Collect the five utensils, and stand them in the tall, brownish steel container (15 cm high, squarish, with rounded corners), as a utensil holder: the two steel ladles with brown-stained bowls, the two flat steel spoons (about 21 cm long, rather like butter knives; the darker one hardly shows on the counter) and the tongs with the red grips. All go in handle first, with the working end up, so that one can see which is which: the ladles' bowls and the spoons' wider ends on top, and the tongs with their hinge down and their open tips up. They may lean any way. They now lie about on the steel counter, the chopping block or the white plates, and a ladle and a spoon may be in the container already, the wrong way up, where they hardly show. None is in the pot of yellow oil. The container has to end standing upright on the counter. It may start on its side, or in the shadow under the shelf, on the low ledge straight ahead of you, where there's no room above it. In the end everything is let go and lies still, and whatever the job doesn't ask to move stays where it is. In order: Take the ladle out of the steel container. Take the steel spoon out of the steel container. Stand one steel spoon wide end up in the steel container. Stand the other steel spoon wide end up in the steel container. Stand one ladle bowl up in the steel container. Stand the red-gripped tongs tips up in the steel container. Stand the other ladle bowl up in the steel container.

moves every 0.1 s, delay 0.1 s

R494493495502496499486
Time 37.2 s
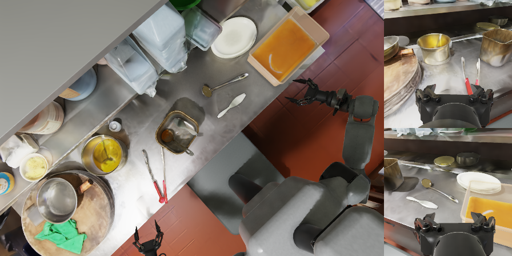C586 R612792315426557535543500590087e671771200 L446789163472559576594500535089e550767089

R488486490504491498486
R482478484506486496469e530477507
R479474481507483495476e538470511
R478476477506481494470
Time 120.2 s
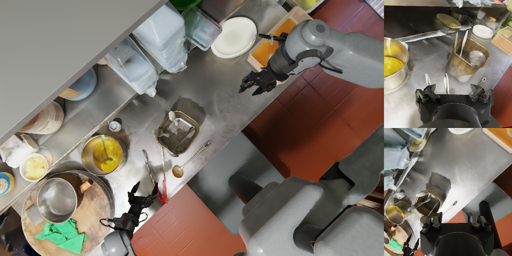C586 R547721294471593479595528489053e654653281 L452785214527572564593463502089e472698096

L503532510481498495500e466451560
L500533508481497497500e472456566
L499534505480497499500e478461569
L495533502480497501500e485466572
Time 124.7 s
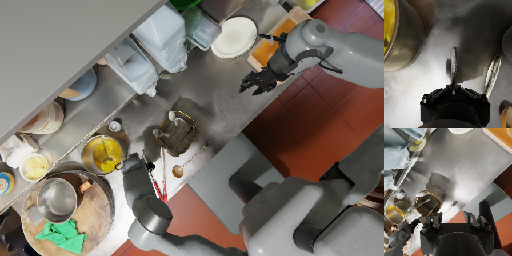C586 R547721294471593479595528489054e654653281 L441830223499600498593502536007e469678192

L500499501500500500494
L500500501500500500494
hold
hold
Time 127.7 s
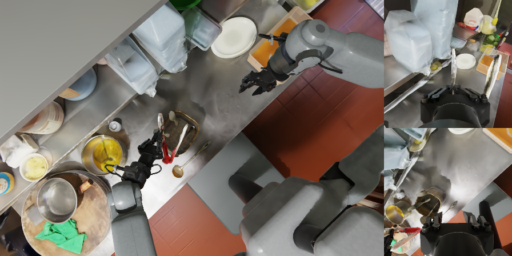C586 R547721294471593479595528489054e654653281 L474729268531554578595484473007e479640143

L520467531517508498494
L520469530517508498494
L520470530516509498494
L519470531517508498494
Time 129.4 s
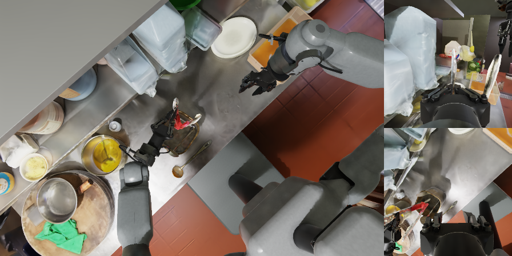C586 R547721294471593479595528489054e654653281 L485738285546523586589492455007e465660158

L499537501e487529506
L499528501
L500527501
L499531502
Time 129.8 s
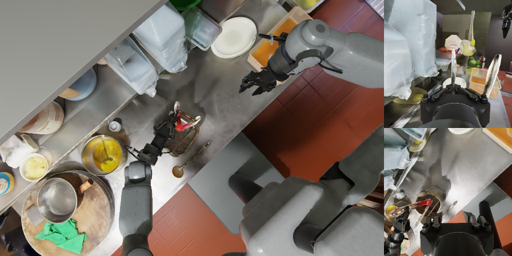C586 R547721294471593479595528489054e654653281 L485750285546523586589492455007e461670161

L501529501e490527502
L500529501e490530499
L498528503
L500525502
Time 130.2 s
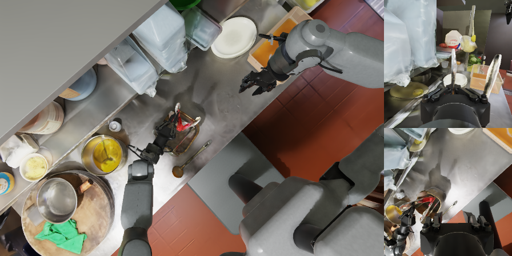C586 R547721294471593479595528489054e654653281 L485763286546523586589492455007e458679163

L501521503e494523501
L501518504e494525497
L499517502
L499511502
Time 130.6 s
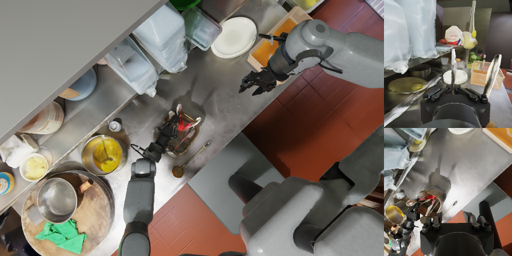C586 R547721294471593479595528489054e654653281 L486771286546523586589491455007e456687164

L500509502
L501508503e496517494
L501508502e496519491
L498504502
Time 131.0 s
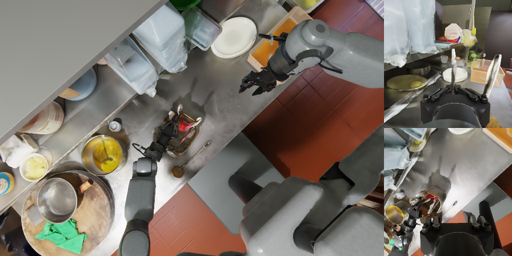C586 R547721294471593479595528489054e654653281 L486775287546524586589492455007e455691164

L499504502
L500505501
L501505501e498513494
L501504502e498514492
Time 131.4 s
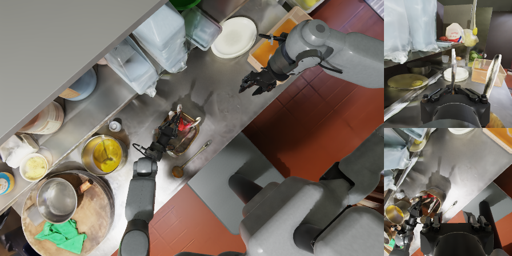C586 R547721294471593479595528489054e654653281 L487777287546524585589492454007e455695163

L498502502
hold
hold
hold
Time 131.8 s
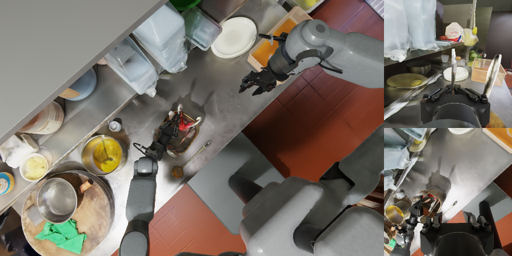C586 R547721294471593479595528489054e654653281 L487778288546523586589492455007e454697162

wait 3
L500500500500500499524
L500500500500500499524
L500500499500500500520
L500501499500500500506
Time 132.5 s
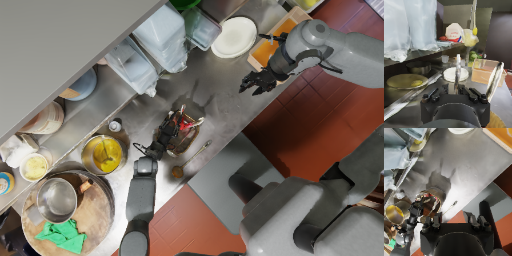C586 R547721294471593479595528489054e654653281 L486777288546523586589491455029e454698162

hold
hold
hold
L495491490
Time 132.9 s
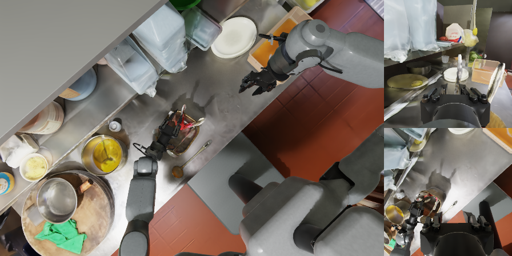C586 R547721294471593479595528489054e654653281 L486777288546523586589491455029e454697159

L490482481
L484470471499501502500
L485462466499503504500
L491468472497506509500e503474464
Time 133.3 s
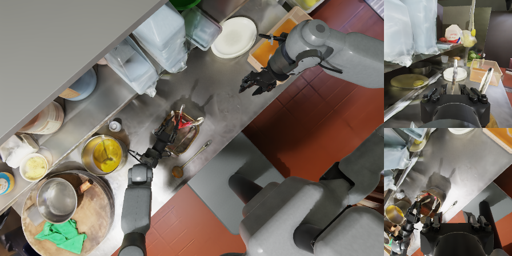C586 R547721294471593479595528489054e654653281 L481767277547525585588493454029e454690150

L501480479495509513500e505474479
L507486487495510515507
L507491491495510515507
L509494493495510514511
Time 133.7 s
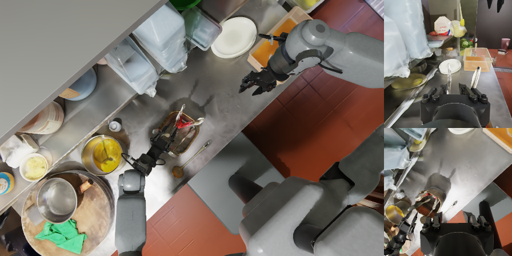C586 R547721294471593479595528489054e654653281 L482762270551542575581506442035e456680143

L507495494495508512507
L506496495496506510500
L504498497498504505500
L503499497498503504506
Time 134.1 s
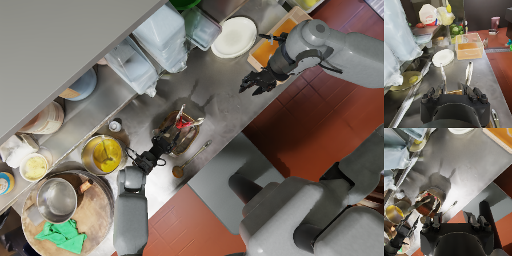C586 R547721294471593479595528489054e654653281 L485761268551552568574513435041e458673145

L502499496498504506506
L504497497498505507500
L504498497497504507500
L504498497497504506500
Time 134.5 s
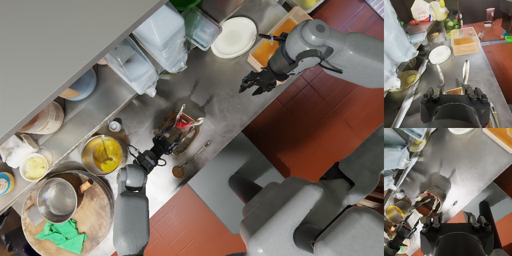C586 R547721294471593479595528489054e654653281 L486761267549559564570517430046e459670146

L503498498499503503500
hold
hold
hold
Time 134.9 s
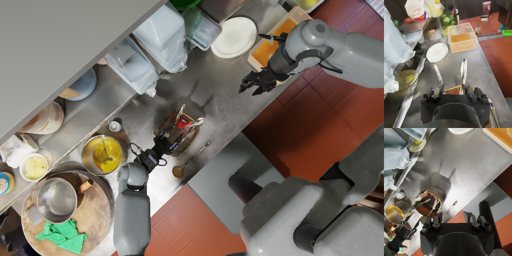C586 R547721294471593479595528489054e654653281 L486761266549563561567518428046e461666147

L503499496497504507500
L506497492495509513500
L509494493495511515500
L508497492495511516500
L508498491496511516500
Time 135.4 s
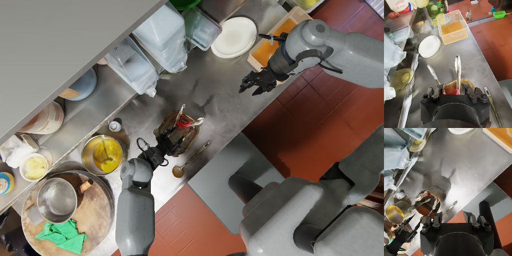C586 R547721294471593479595528489054e654653281 L489760263543575550552525418046e464659150

L508499491496511515500
L507502490497512515500
L507503490497513515500
L507504489498512514500
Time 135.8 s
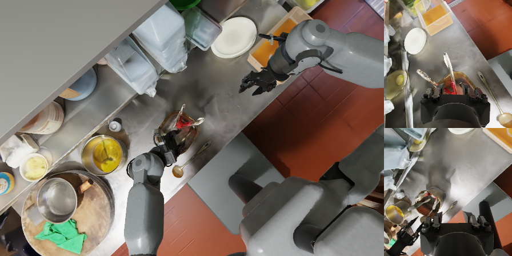C586 R547721294471593479595528489054e654653281 L492761259533586540531530410046e470651154

L506505490499512514500
L506507489500513514500
L506508489500514514500
L506510488501514513500
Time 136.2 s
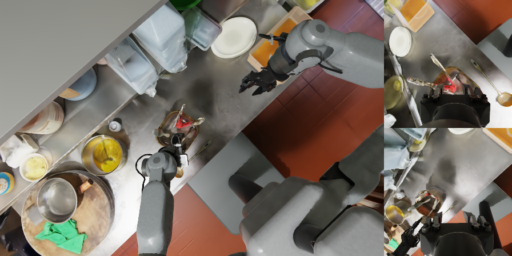C586 R547721294471593479595528489054e654653281 L494764254521592534506534406046e475645157

L506511488501514513500
L506514487502514512500
L506514488502515511500
L505516486502515511500e508493506
